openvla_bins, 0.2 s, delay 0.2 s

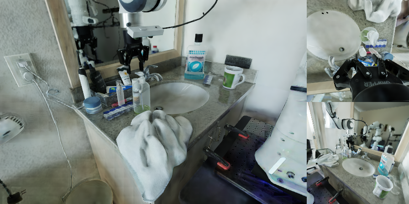R -79 -137 673, 2 87 49, -79 31 -53, 59. Camera 380, -1 -87 -50

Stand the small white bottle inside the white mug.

128 128 128 128 128 128 170
